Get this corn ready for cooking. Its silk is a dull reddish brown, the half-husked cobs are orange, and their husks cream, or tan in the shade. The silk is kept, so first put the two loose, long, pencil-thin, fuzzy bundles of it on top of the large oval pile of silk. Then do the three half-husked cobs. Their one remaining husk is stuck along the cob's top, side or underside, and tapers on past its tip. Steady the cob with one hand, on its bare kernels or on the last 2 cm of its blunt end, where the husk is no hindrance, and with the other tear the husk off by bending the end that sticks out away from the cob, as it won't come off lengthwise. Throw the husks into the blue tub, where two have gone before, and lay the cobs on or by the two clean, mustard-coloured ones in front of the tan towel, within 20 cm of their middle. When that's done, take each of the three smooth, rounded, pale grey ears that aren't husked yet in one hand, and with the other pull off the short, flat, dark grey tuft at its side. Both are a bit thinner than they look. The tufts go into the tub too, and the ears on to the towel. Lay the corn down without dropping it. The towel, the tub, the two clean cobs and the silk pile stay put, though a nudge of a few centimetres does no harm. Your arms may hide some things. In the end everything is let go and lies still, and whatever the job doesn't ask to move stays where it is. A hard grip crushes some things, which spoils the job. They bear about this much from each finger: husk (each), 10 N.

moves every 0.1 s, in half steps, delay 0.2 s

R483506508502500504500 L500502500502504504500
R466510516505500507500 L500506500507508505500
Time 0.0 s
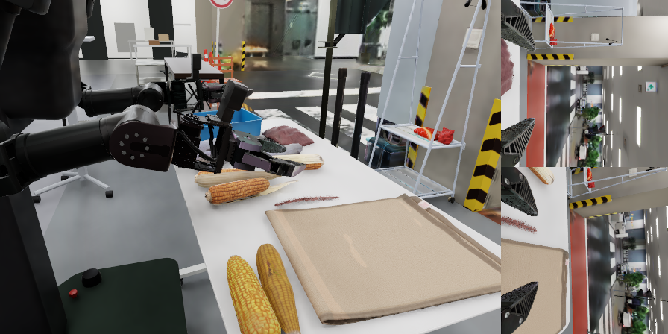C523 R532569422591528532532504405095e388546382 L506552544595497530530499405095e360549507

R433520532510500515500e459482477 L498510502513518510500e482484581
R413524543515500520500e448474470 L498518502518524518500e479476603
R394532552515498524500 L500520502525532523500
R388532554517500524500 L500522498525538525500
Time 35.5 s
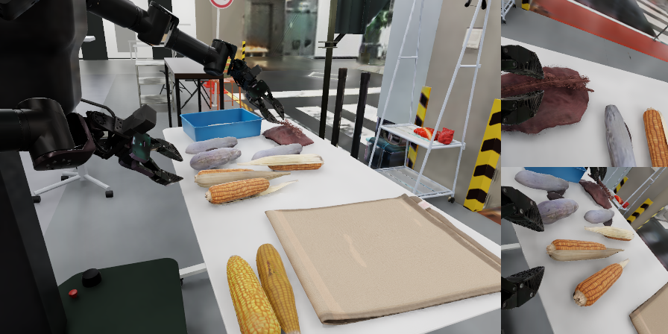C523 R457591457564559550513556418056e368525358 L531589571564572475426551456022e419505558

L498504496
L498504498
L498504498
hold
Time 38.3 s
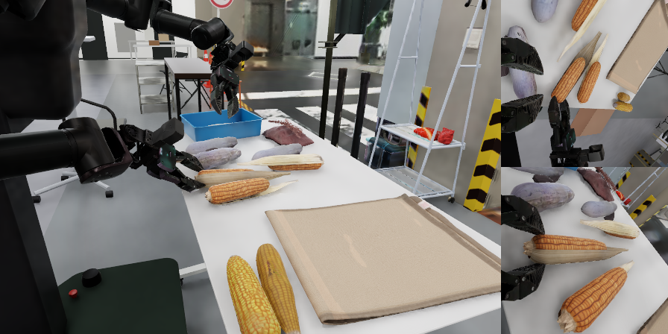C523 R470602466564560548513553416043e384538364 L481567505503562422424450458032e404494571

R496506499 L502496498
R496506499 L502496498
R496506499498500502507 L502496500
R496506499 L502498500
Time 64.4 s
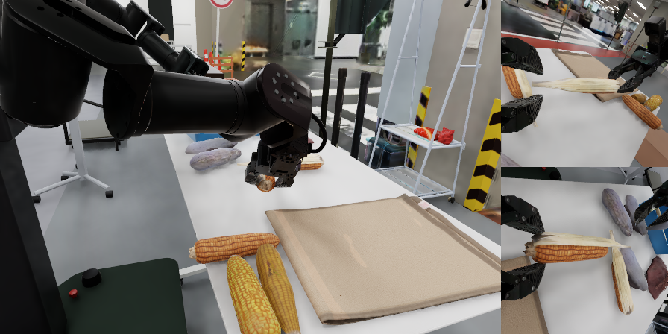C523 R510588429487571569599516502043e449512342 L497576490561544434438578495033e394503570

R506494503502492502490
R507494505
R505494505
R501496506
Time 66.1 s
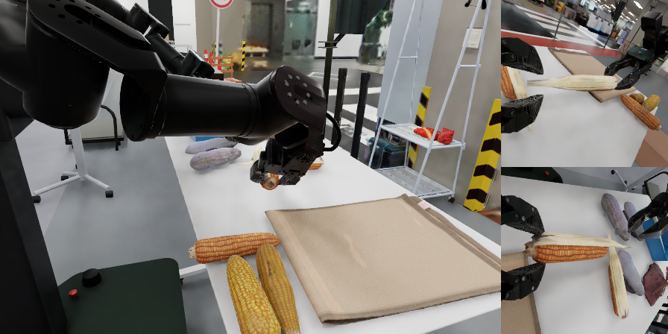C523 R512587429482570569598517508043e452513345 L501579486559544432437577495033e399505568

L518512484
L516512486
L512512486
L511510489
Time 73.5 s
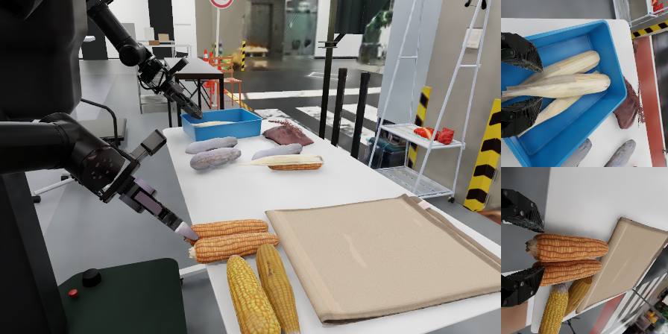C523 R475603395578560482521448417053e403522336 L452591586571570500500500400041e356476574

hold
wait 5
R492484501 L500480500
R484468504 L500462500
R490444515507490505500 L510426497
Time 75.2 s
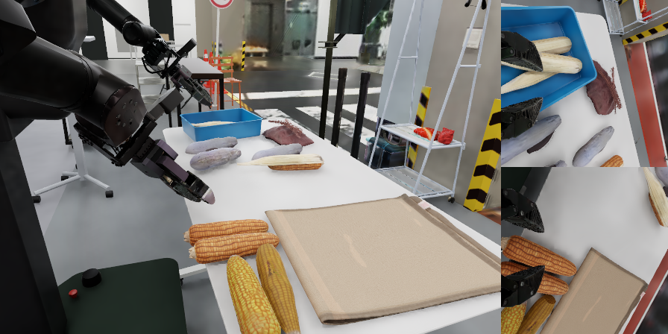C523 R481587407560577524564474428053e430487324 L466572567570570509504508400043e355472573

R561474519512456519500 L581502393505500495500
R563472520512458519500 L581508391507500495500
R570468526514460516500 L581510393508498497500
R570468530516460518500 L580516395508498497500
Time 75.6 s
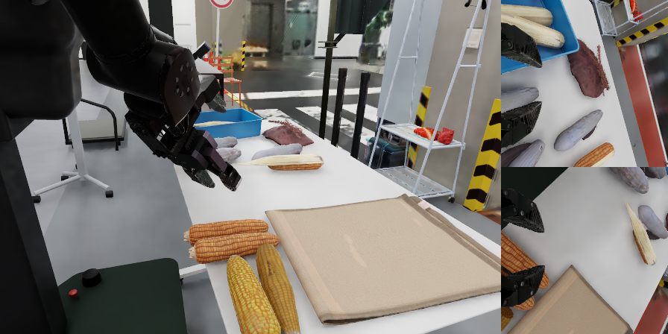C523 R489583414533581549587494451053e452461333 L482573546572568515506515401054e371489575

R566472528516460518500 L580518399507498495500e596608448
R562474529514460518500 L576526400508498497500e592606432
R556478529514462518500 L572532400506496499500
R550484526512468515500 L573538404506498499500
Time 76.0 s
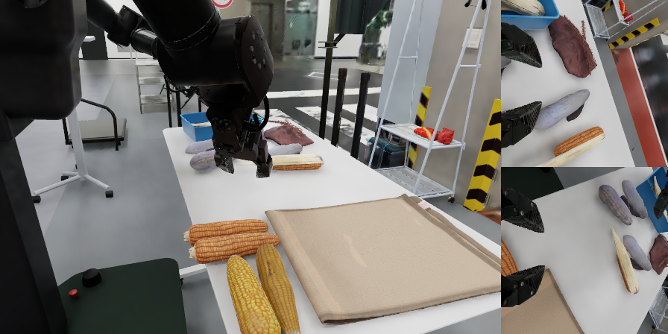C523 R500577419503577564597513480053e459460339 L498577526573565521509521403054e392509568

R539492519507476511500 L573540404508498499500
R524496513505484507500 L570544411508496499500
R517498508504490503500 L569544409508498499500
R511498505502494502500 L559542426508498499500e554538401
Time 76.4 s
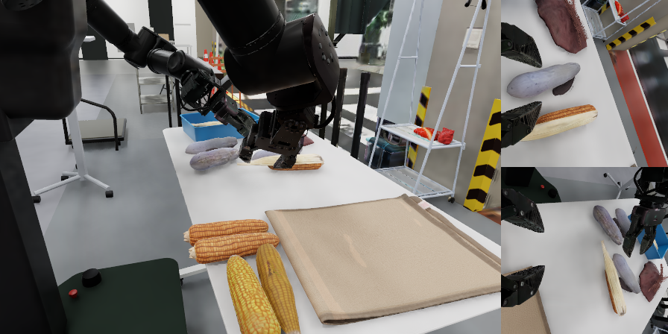C523 R508573424480570568597524502053e470463350 L512585506573564526511526404054e410524550

R509496507502496502500 L552538435506498497500e541530406
R505494507 L524528467
R503498506 L507510491
R500498504 L501502506
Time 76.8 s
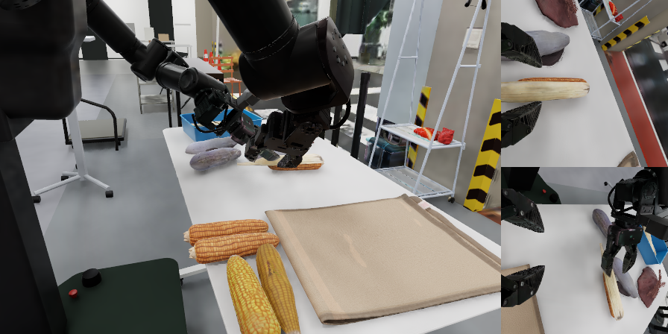C523 R509573424476569568596526507053e473465353 L523592491573561530513530406054e420531533

R502496504 L500500502
R502496504
R502496504
R502498504
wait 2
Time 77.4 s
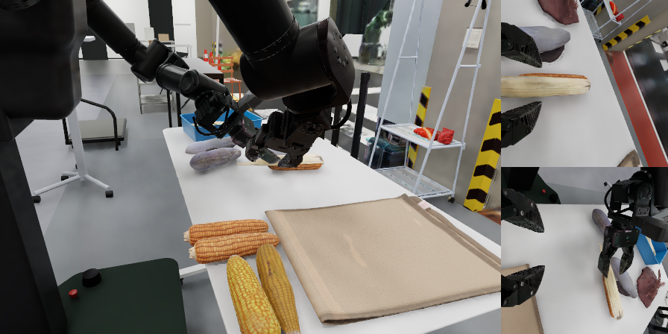C523 R510573425476569569596526507053e473466353 L524593491573561530513531406054e421531531

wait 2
L519516508
L534528514
L530524514
L525518509
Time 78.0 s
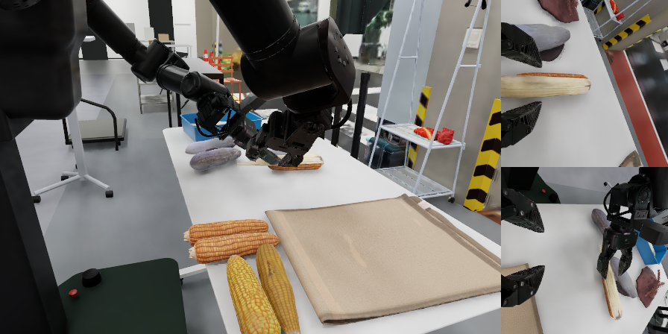C523 R510573425476569569596526507053e473466353 L526596492573561530513530406054e421531530

L525518507
L521516507
L517512506
L515508504
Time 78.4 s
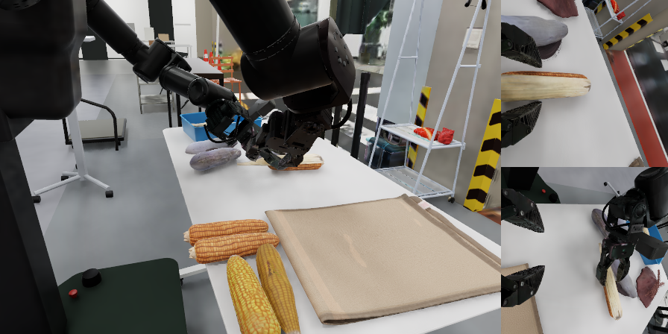C523 R510573425476569569596526507053e473466353 L531600494573561530513530406054e424531527

L514506502502500500500
L510504501
L508504499
L510506501
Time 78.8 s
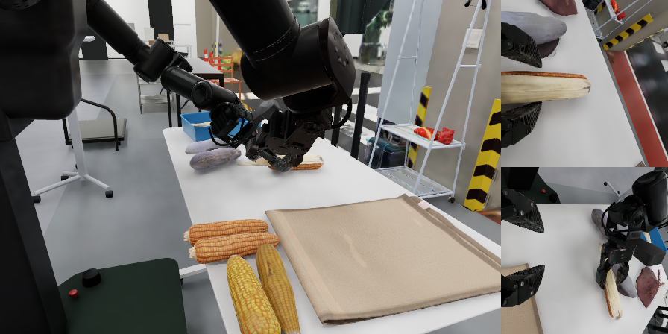C523 R510573425476569569596526507053e473466353 L533602495573561531514531406054e425530525

L512506502
L508502501500500500495
L504498500500500500495
L502498498500500500494
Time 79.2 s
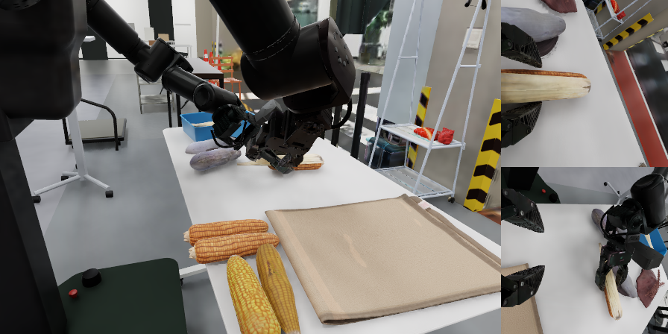C523 R510573425476569569596526507053e473466353 L535604496573561531514531406054e426530524

L502498498500500500494
L502498498500500500494
L502498498500500500494
L502500498500500500494
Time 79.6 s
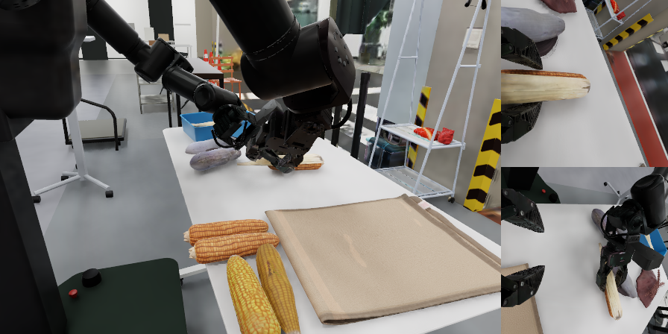C523 R510573425476569569596526507053e473466353 L535604496573561531514531406047e426530524

L500500500500500500495
hold
hold
hold
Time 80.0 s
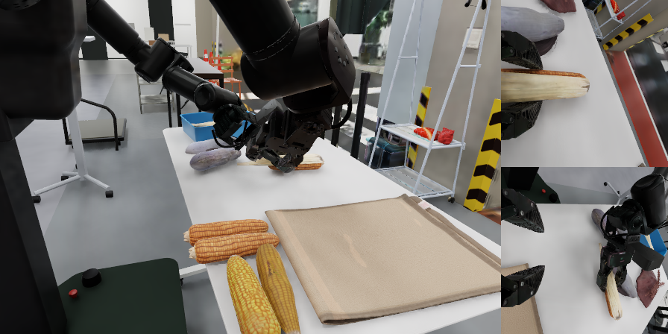C523 R510573425476569569596526507053e473466353 L535603496573561531514531406043e426530524

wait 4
L500480498
L500460498500502500500
L494446481502520498500
L486442467503538496500
L474460457505548493500
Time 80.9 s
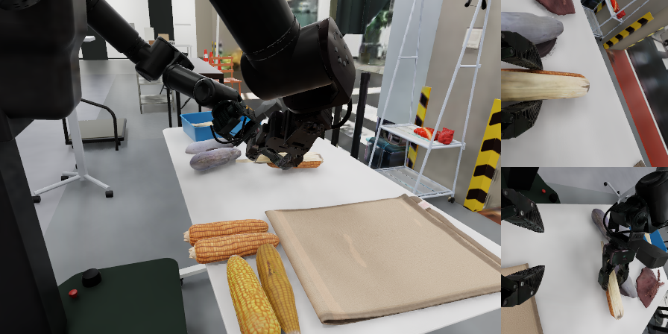C523 R510573425476569569596526507053e473466353 L534600495573562528510531406042e426529527

L472472453505552493500
L466484450505552495500
L470480453507552493500
L470480451505552493500
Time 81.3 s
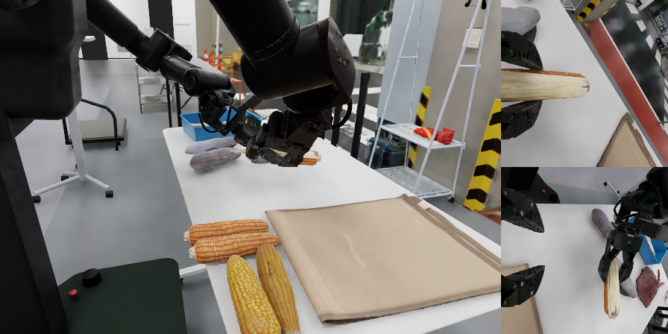C523 R510573425476569569596526507053e473466353 L529593486581559503479534408042e422524540

L468482454505552495500
L470482453505550495500
L470480455505550493500e492474529
L470480453505552493500e493478523
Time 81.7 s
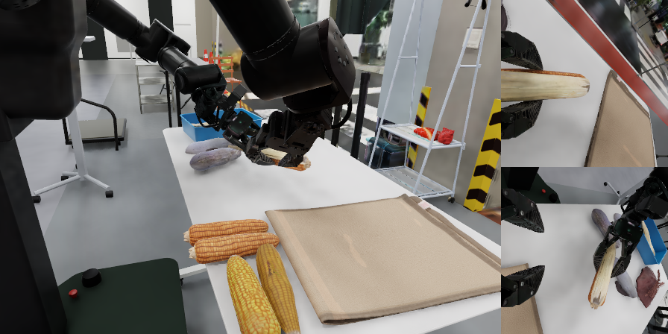C523 R510573425476569569596526507053e473466353 L522591475578557475447538424042e420517549

L468484456505550495500
L470482455505550493500
L472482457505550493500
L475486463505548495500
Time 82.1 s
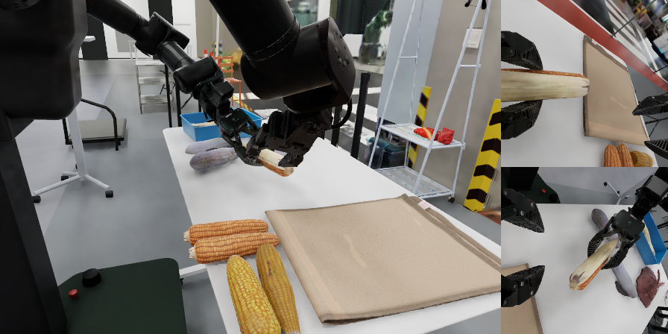C523 R510573425476569569596526507053e473466353 L514588465565556449424542450042e419512554

L477484465505546495500
L484486468503536494500
L491488475503526496500
L494494485502516498500
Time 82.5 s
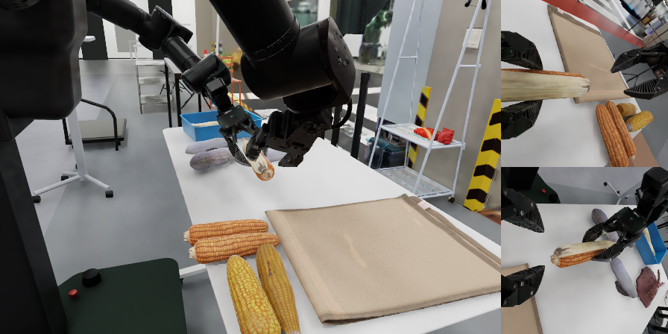C523 R510573425476569569596526507053e473466353 L507585457546556431413546480042e422508554

L501492490500510496500e501504496
L499496492500506498500
L499494490500506498500
L499494490
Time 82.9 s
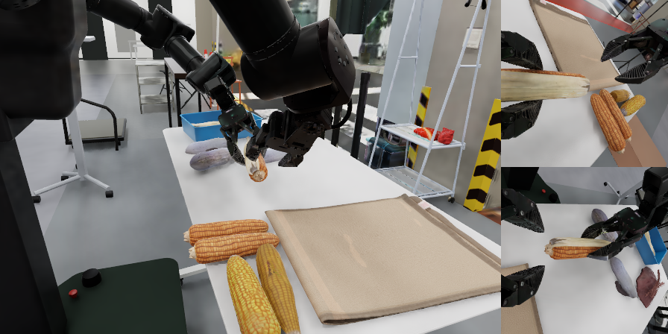C523 R510573425476569569596526507053e473466353 L506585454539557428412547490042e423508553

L503494496
L504494498
L503494496
L503496496
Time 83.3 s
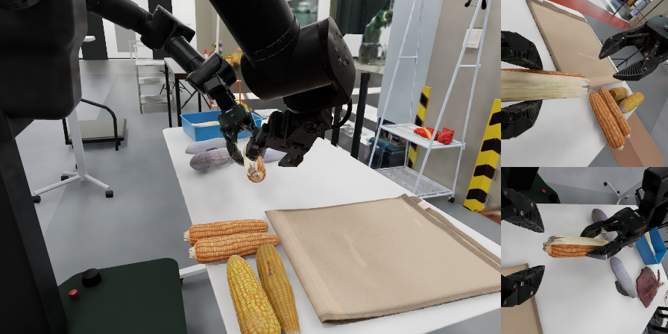C523 R510573425476569569596526507053e473466353 L505585454537557427412548492042e424508553

L503496496
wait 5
R488520514502500500500
R479538525504502498500
R476536521
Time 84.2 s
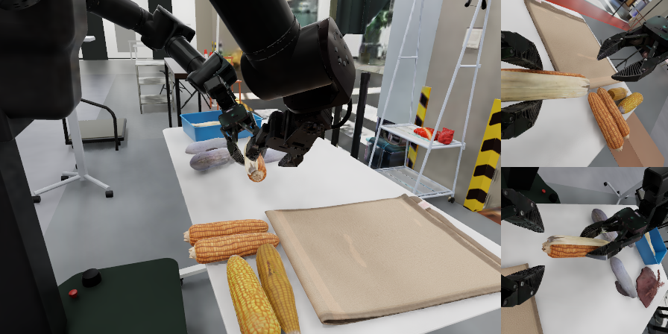C523 R510573426477568569596526507053e473466353 L506584453537557427413548492042e424508553

R481528523
R489524526
R491522523
R494518517
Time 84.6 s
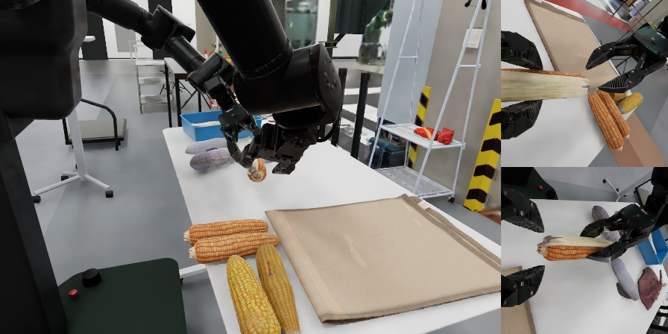C523 R506579430478568570597525507053e474470355 L506584453537557427413548492042e424508553

R496514513
R497510510
R497510510
R498510512
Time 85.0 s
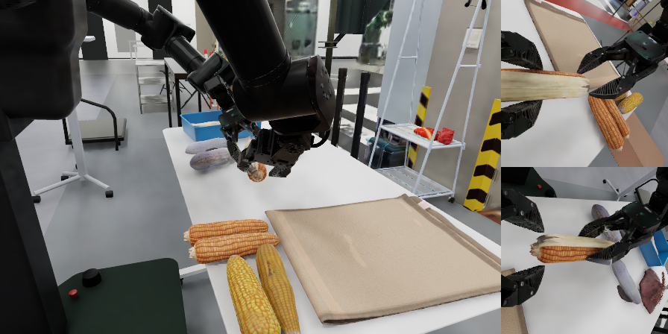C523 R505583433477568570596525507053e476472358 L506584453537557427413548492042e424508553

R497510510
R499508508
R500504504500502500495
R500502502500502500495
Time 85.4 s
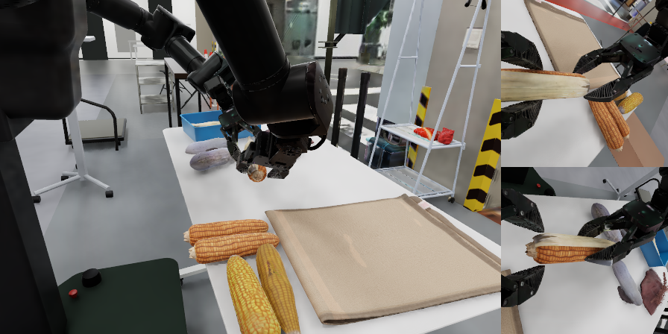C523 R504585436477568570596525507053e477473359 L506584453537557427413548492042e424508553

R500500500500500500494
R498500500500500500494
R500500500500500500494
R500500500500500500494
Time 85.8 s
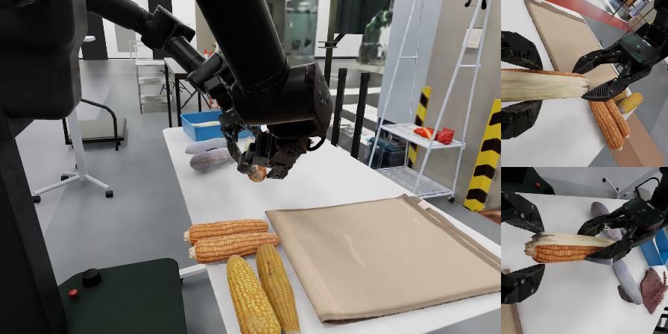C523 R505585436478568570597525506048e477473359 L506584453537557427413548492042e424508553

R500500500500500500494
hold
hold
hold
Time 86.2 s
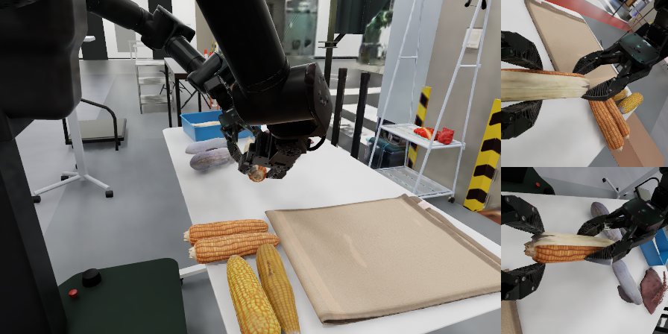C523 R505585436478568570597525506044e477473359 L506584453538557427413548492042e424508553

R500500500500500500507
hold
hold
hold
R500500500500500500490
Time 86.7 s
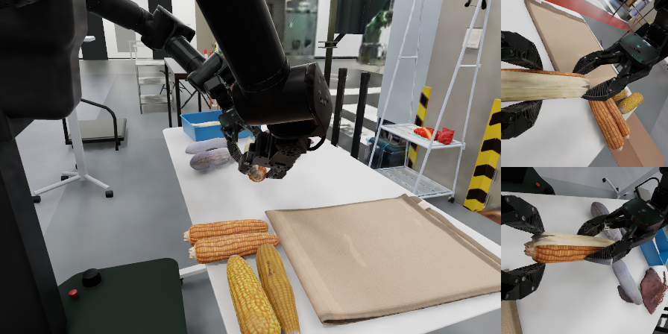C523 R505585436478568570597525506044e477473359 L506584453538557427413548492042e424508553

hold
hold
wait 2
L500500500500500500517
L500500500500500500517
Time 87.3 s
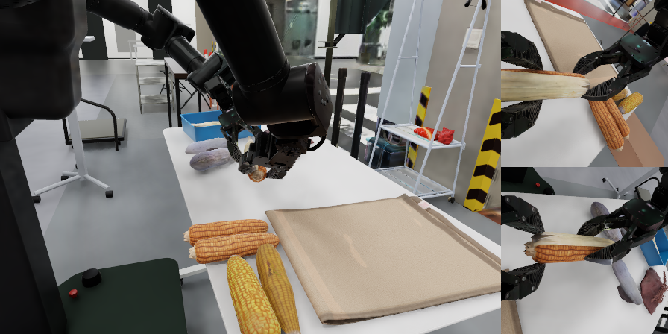C523 R505585436478568570597525506043e477473359 L506584453538557427413548492042e424508553

L498502502500500502513
L496504502500500502505
L498502502
hold
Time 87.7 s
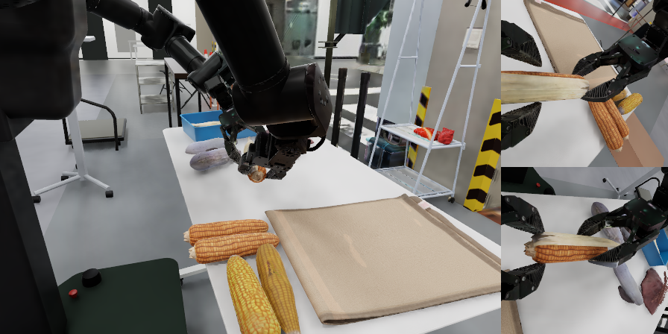C523 R504585436478568570597525506043e477473359 L506584453537556426413548492057e424508553

hold
L494494517502498498500
L488486532501498494500
L480476563505498489500
L472468584506498485500
L471468604506498481500
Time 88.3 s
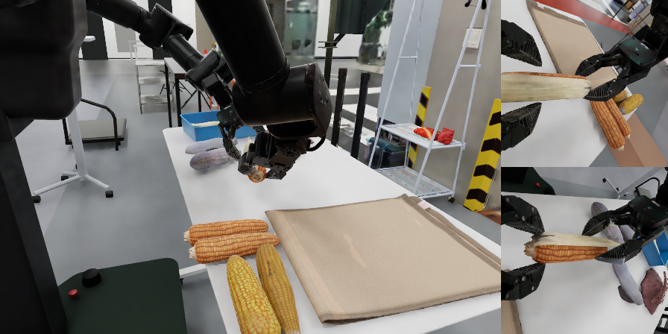C523 R504585436478568570597525506043e477473359 L504582458540556427414551492057e420506557

L468476613505498479500
L470488613508496481475
L472494602508496481475e422488534
L479494575504498485480e440496522
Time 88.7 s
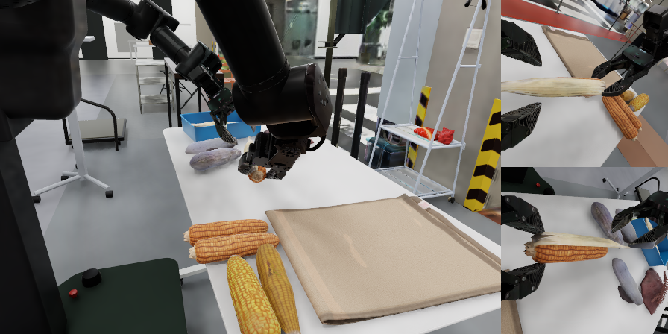C523 R504585436478568570597525506043e477473359 L499576479549553431422563494055e406500567

L483498559503496492492
L490498535501498494500
L493500521
L497502510
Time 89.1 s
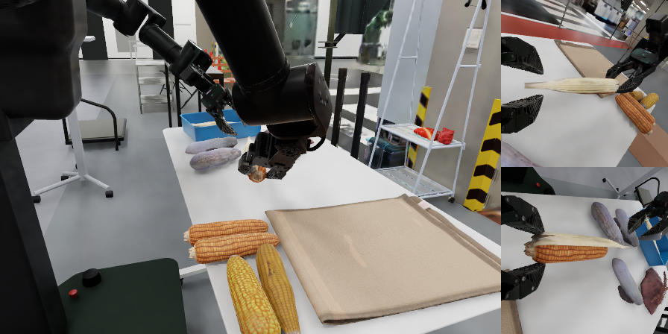C523 R504585436478568570597525506043e477473359 L495574493555550433429570495033e395498572

L499504506
hold
hold
hold
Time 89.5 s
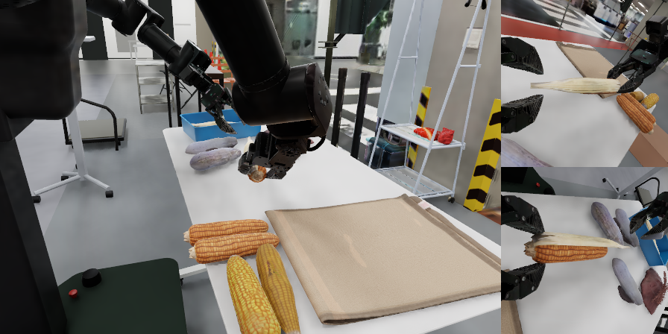C523 R504585436478568570597525506043e477473359 L495574495555550433430571494033e395498572

L510516485
L521524471
L518522468500502502500
L515520478
L514518482
L512516480500502502500
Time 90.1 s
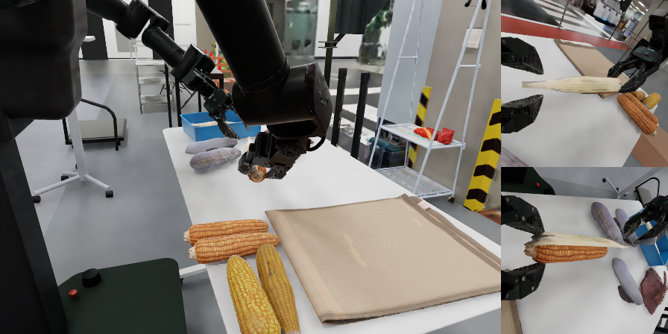C523 R504585436478568570597525506043e477473359 L498578490555550433429571495033e399500570

L510514485
L508512487
L504510487
L503506492
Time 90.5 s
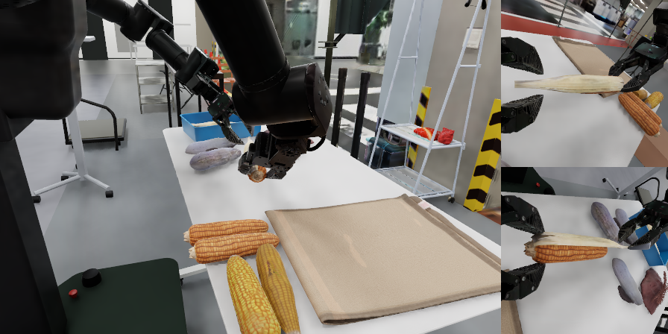C523 R504585436478568570597525506043e477473359 L501581487554551433429570496033e403502568

L505506493
L507508491
L505508489
L501506494498500502495
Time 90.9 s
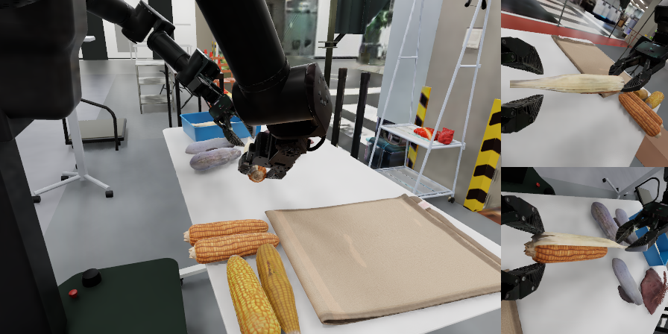C523 R504585436478568570597525506043e477473359 L502582486554551433429570496033e404503567

L500504498498500502495
L500502498500500502494
L500500498500500500494
L500500498500500500494
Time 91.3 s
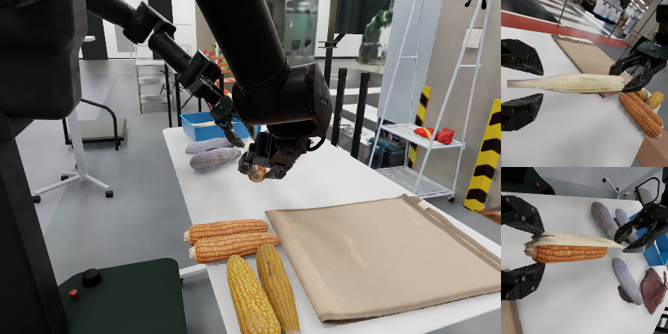C523 R505585436478568570597525506043e477473359 L502583485554551433428569496029e405504566

L500500498500500500494
L500500498500500500494
L500500498500500500494
L498500498500502500494
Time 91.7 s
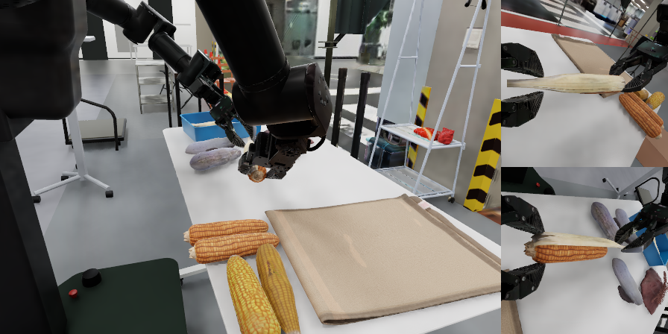C523 R504585436478568570597525506043e477473359 L502583485554551433428569495023e405504566

L498500498500502500495
hold
hold
hold
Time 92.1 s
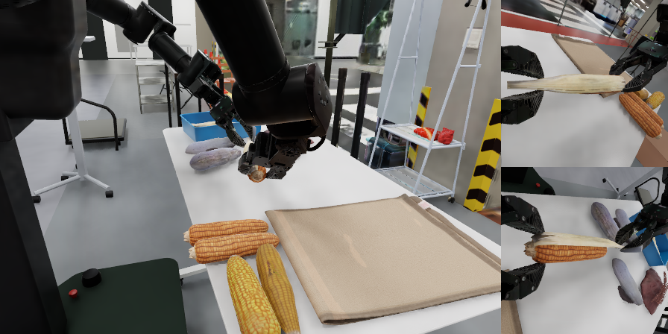C523 R504585436478568570597525507043e477473359 L502583485553551433428569496018e405503567

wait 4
L486484498508490501500
L471470497518482502500
L461458493520482502500
L463458491520482500500
L462458487520480500500
L460460485520480502500
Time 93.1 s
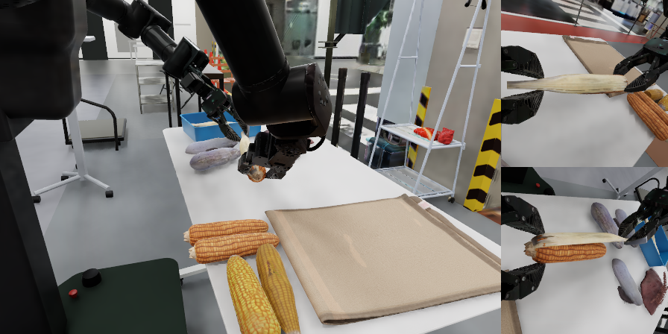C523 R504585436477568570596525507043e477473359 L498578485560560447428569496018e400500570

L462458485520480502500
L466458482518480500500
L475466495510490499500
L483480506
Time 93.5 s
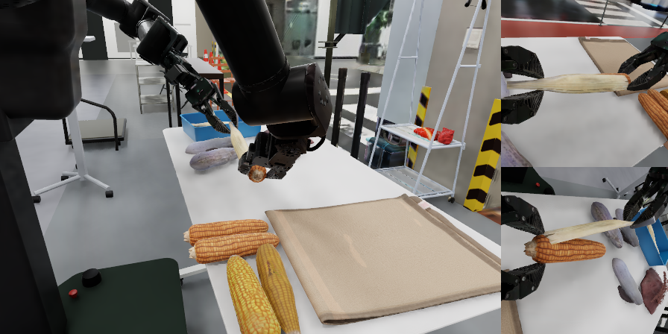C523 R504585436478568570597525506043e477473359 L490571484566567467428569496018e402499570

L493492527
L497492523
L497492521502496500500
L497494521
